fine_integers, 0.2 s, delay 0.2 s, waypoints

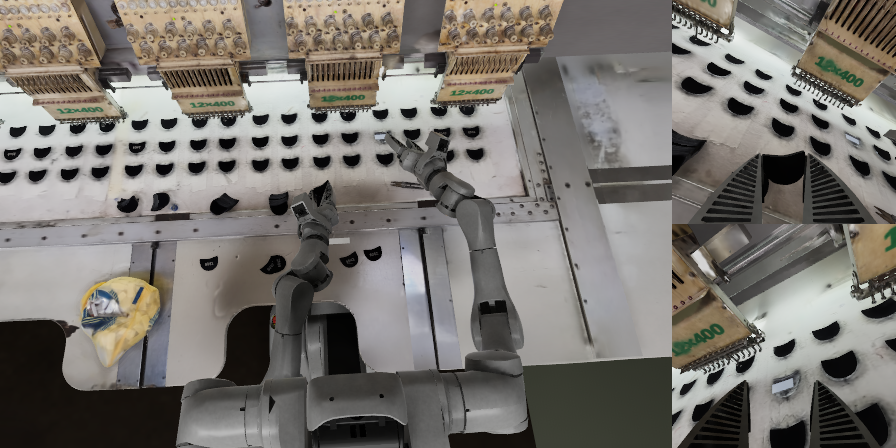R 723 -206 79, 82 26 -52, -2 -88 -48, 69. L 564 37 84, 84 -9 -54, 18 -89 42, 46. Camera 32 26 1214, 35 -2 -94, -6 -100 0
72265,-20607,7868,-23931,3438,-12264,6885,56381,3661,8426,24669,5289,13063,4625

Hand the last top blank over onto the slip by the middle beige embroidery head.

68219,-16383,9012,-21440,4926,-10730,6956,57027,3034,10300,22236,5845,11869,4327
